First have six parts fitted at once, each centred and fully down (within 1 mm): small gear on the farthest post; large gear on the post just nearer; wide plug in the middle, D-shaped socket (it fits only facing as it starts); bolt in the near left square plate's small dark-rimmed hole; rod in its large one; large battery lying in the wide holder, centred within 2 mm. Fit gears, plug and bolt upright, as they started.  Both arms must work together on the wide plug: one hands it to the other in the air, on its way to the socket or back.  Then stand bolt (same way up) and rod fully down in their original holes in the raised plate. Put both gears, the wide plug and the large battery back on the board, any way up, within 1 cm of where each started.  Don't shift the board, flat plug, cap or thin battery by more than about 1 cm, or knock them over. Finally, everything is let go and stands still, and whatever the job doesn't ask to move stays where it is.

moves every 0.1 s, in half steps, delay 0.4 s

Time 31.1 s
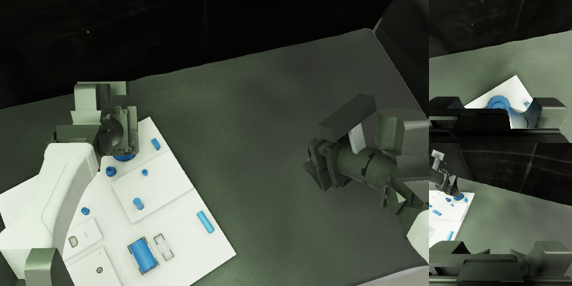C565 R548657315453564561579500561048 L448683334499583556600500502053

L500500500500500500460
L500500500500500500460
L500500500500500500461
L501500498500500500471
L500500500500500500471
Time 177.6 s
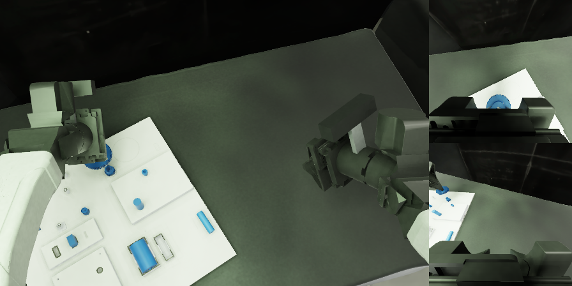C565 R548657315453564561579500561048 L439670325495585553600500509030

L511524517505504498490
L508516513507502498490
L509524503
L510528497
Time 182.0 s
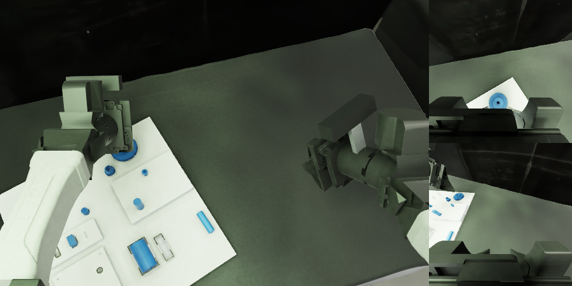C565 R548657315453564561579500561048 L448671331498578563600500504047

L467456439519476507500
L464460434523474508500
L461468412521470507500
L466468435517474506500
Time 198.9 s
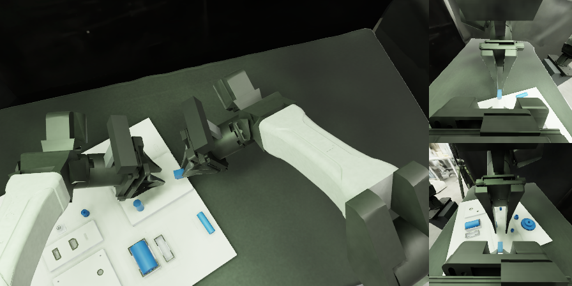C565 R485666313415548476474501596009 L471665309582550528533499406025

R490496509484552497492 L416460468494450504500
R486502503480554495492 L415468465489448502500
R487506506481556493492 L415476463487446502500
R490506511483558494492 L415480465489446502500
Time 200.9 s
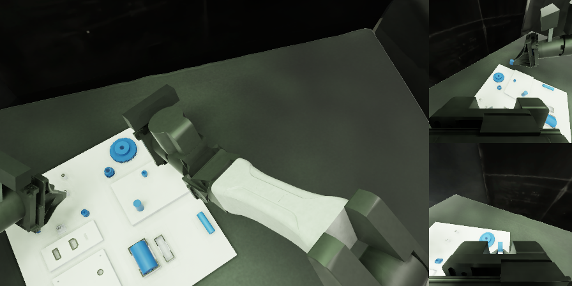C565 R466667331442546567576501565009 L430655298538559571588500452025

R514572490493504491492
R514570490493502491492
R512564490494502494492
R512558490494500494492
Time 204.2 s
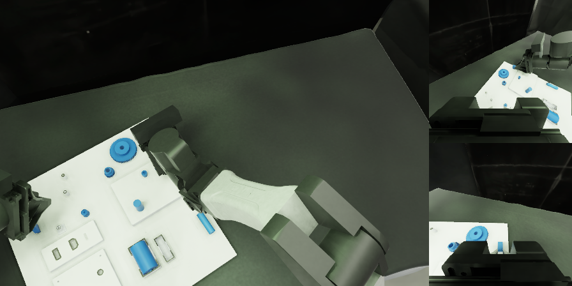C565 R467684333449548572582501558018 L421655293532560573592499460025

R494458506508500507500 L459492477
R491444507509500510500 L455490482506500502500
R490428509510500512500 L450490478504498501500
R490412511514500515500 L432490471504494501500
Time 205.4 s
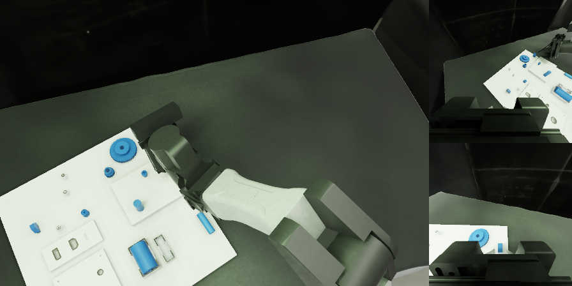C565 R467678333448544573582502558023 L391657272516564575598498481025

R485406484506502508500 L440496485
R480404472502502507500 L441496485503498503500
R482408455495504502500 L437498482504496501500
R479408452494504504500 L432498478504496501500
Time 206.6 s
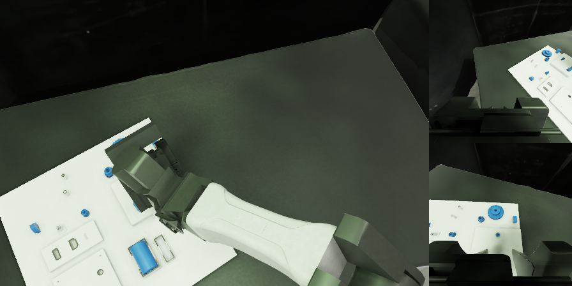C565 R469675308461572557581498558057 L366658257503566575600500496025

R470438447490506505500 L489498513
R470454442486506503500 L494500511
R474470437482506498500 L500500506
R472480441482506498500 L501498504
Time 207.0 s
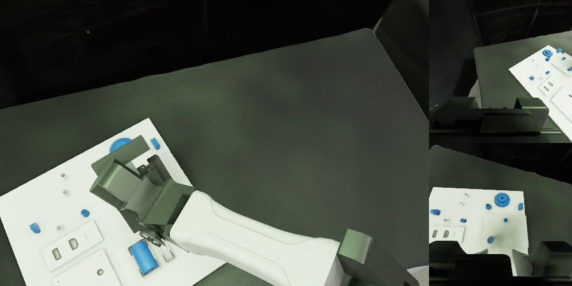C565 R469670294470583547582497557057 L365658257503566575600500496025

R468496448484504503500
R469504457485504505500
R474508465488502504500
R474506472490502505500
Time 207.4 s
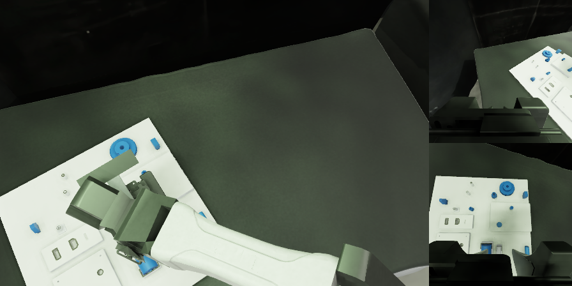C565 R469668284478589541583495556057 L364658258504565576600500495025

R475500476491500507500
R474492482493500508500
R477490487495500509500
R479494488495500507500
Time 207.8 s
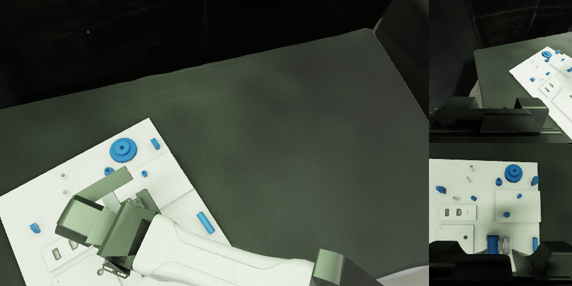C565 R468673276483593533584496554057 L364657258504565576600500495025

R478494490497500508500
R479498488497500508500
R481498489495498507500
R482498491496498505500
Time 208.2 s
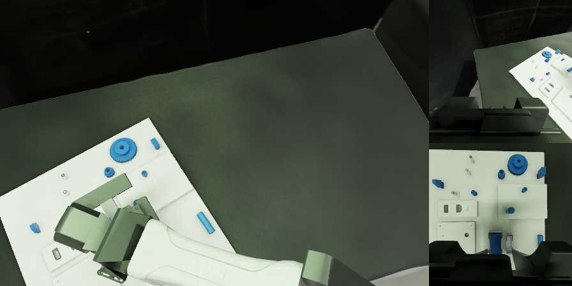C565 R468675273484594531584497554057 L364657258504565576600500495025

R483496494498498506500
R482492496499498508500
R482486498499498508500
R484486498499500508500
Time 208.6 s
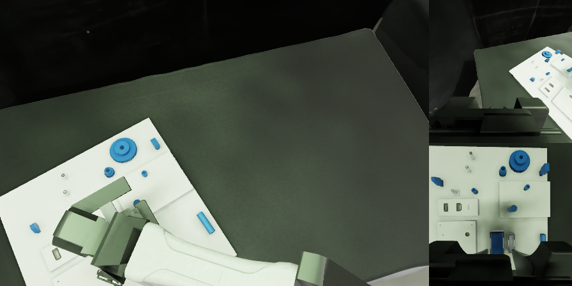C565 R467676272485594530584497554057 L364657258504565576600500495025

R484486498499500508500
R485486499499500508500
R487486500500498506500
R489488500
R491488501
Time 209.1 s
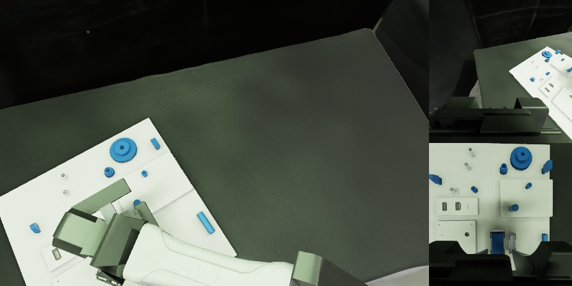C565 R467677272485594529584497554057 L364657258504565576600500495025

R492488504
R495492502
R497494503
R499496502
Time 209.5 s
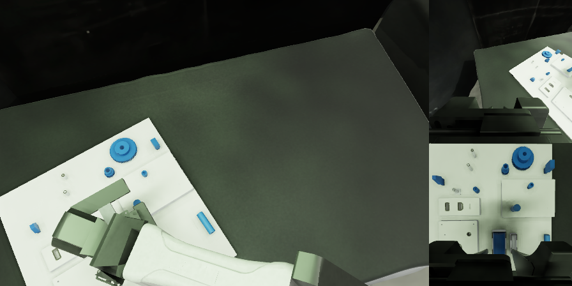C565 R466677271483594528584499554057 L364657258504565576600500495025

hold
hold
hold
hold
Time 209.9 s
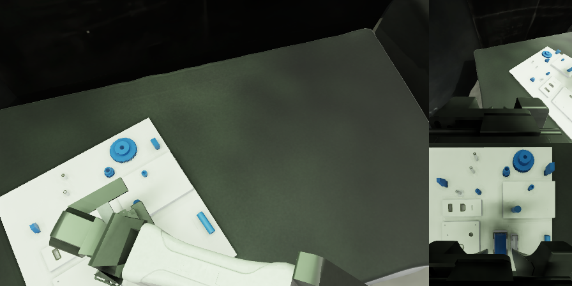C565 R465676271482594529584499554057 L364657258504565576600500495025

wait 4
R501506504
R501514504
R502520505
R509528503
R515530501498502495500
R520536499496502492500
R523544495497502490500
R523548495498500489500
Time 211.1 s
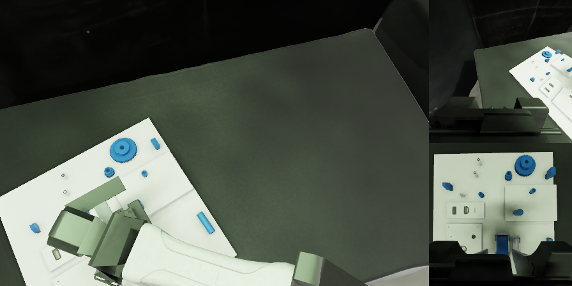C565 R463676272479593530584502554057 L364657258504565576600500495025

R523544495496500488500
R525540496496502488500
R525540496496502488500
R525540494496502488500
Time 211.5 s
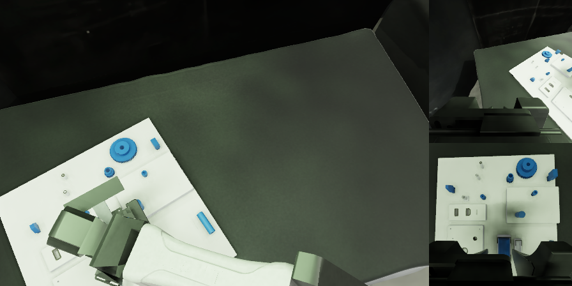C565 R462676273477592530584503555057 L364657258504565576600500495025

R525540494496502488500
R525540494496502488500
R521534495495502490500
R511524498496500492500
R507516498
R504506499
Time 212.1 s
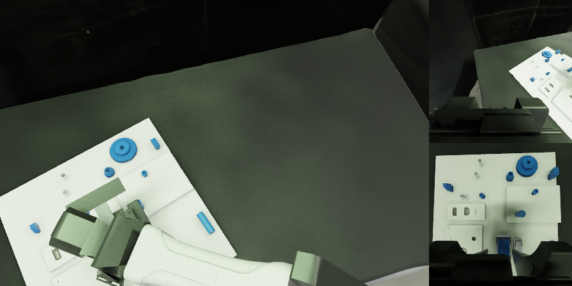C565 R463678272478593530584502555057 L364657258504565576600500495025

hold
hold
hold
R502500501500502500460
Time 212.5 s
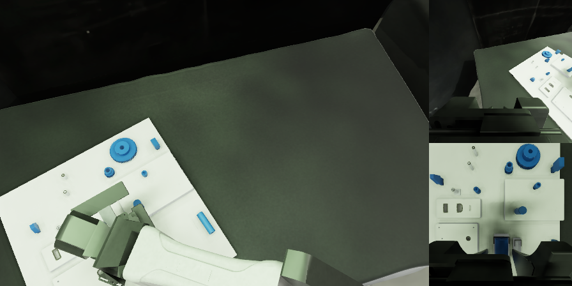C565 R464681272481594529584500555057 L364657258504565576600500495025

R502500501500500500460
R502500501500500500460
R498500499499500502473
R498500499499500502474
R498500499500500500474
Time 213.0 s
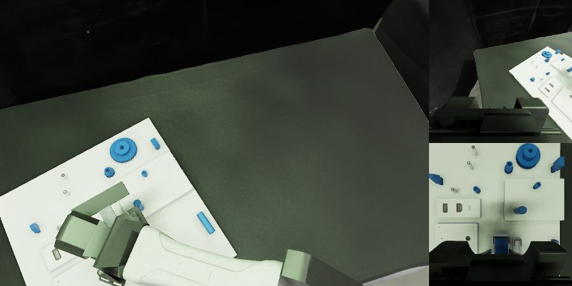C565 R465681272482594529584499555028 L364658258504565576600500495025

R498492499501500503490
R496484499
R496476499502500505490
R496466499502500507490
R496454501503500510490
R494442500504500512490
R494428500505500517490
R491416501506500519490
R491408501507500522490
R493408502507500522490
R517418512506500513490
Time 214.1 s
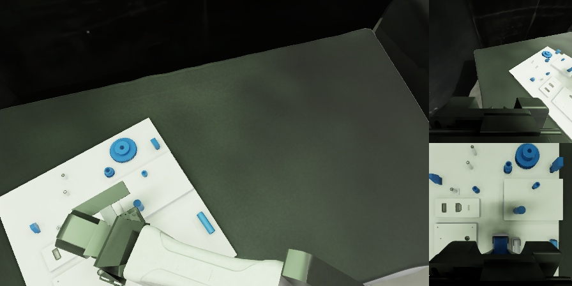C565 R465681272481594529584500555028 L364658258504565576600500495025

R541428523502500505490
R561448537501500498490
R572464549501498496490
R573474545502496494490
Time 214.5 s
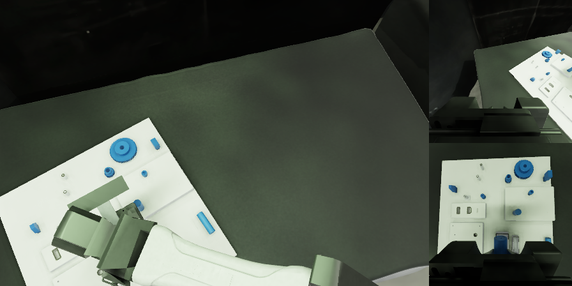C565 R464671272474592530583505555028 L364658258504565576600500495025

R568492537502494494490
R557504531503492497490
R544506526503492499490
R523508519503494503490
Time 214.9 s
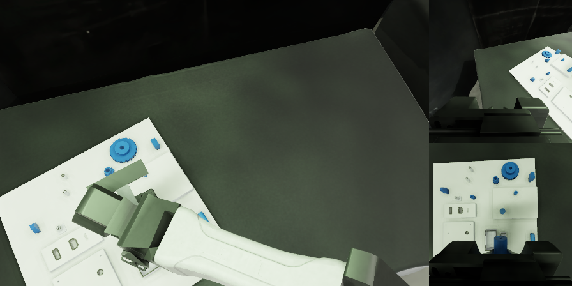C565 R474669277479593529585503553028 L364658258504565576600500495025

R506504513506494506490
R497502508506494508490
R496492505506496506490
R495490507506498506490
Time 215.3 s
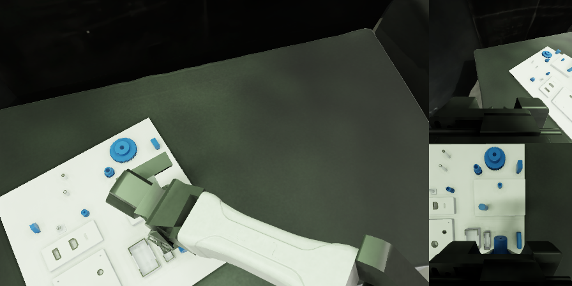C565 R484676282485595526584499554028 L364658258504565576600500495025

R495492509506498506490
R495494507504498506490
R495494507505498504490
R495496507505498504490
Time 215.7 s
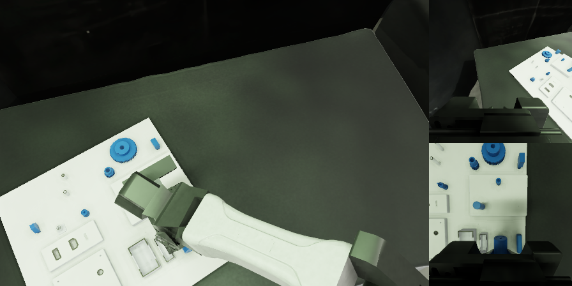C565 R485679282483595526584499555028 L364658258504565576600500495025

R495494507505498504490
R498498506
R497498508
R498498506
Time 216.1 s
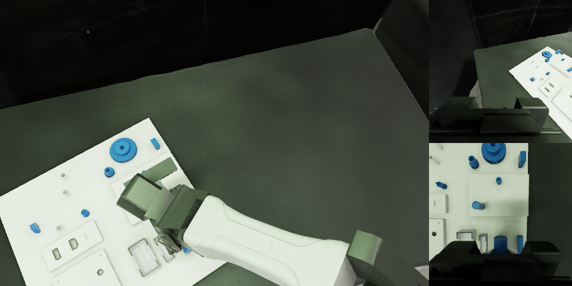C565 R484681282482595527584500555028 L364658258504565576600500495025

R498496506
R500496506
R498496506
R498496506
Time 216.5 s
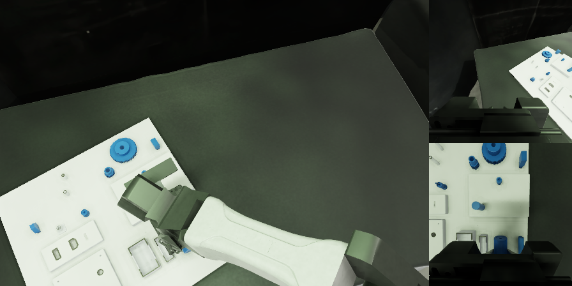C565 R484682282482595527584500555028 L364658258504565576600500495025

R498496506
R498496506
R501496504
R501488504
R501480504
R499480504504500501517
R498480506504500501517
R498480506504500501516
R496480505
R496478505
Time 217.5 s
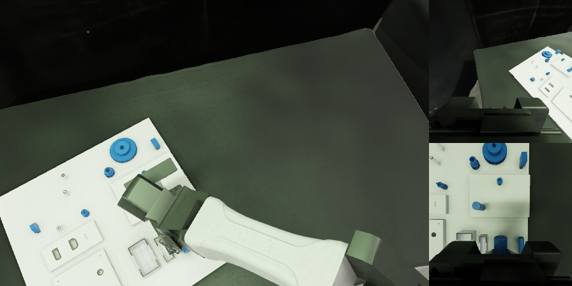C565 R484682282481594527583500555028 L364658258504565576600500495025

R496478505
R494478506
R491480507504500506500
R489478507504500508505
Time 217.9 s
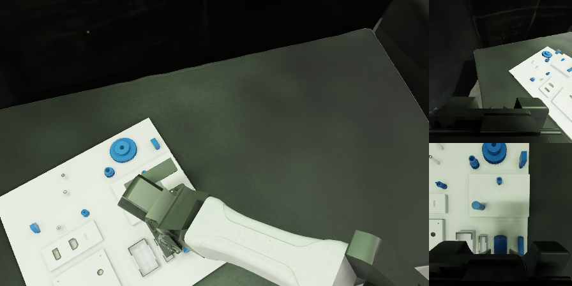C565 R485682282482595527583500555043 L364658258504565576600500495025

R488476504503500510505
R488464504506500513500
R488454504507500515500
R488448504507500515500
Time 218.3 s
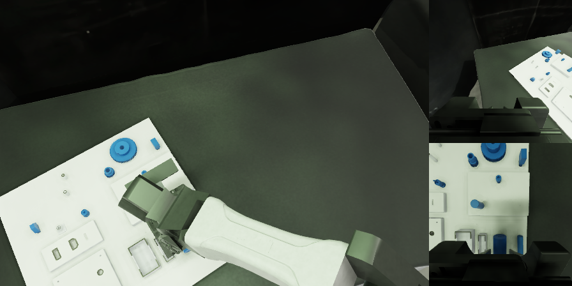C565 R485681282483595527583500555044 L364658258504565576600500495025

R490446505507500515500
R509444493502500507500
R526436482498500499500
R542434472494500494500
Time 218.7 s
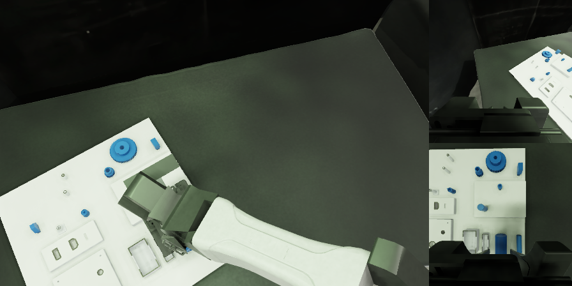C565 R484675282477593530583503555048 L364658258504565576600500495025

R547432468494500492500
R537450473494500494500
R524466481497500497500
R508484490
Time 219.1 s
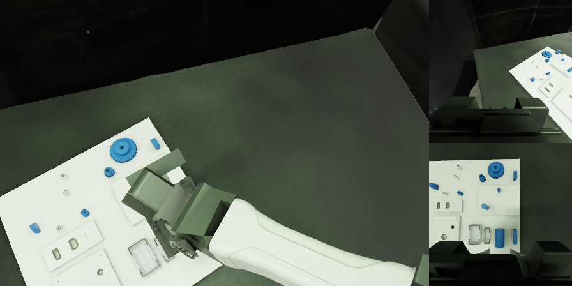C565 R488666280477593530583503555048 L364658258504565576600500495025

R502496494
R497500497
R497500497
R497502497
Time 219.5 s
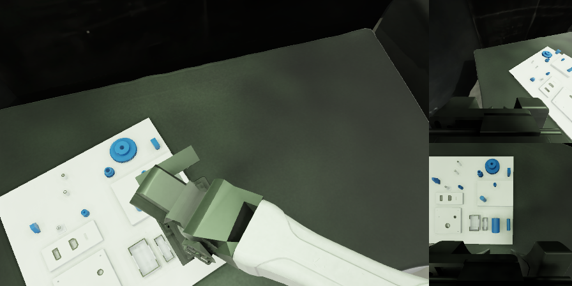C565 R495657276481594528583501555048 L364658258504565576600500495025

R497502497
hold
hold
hold
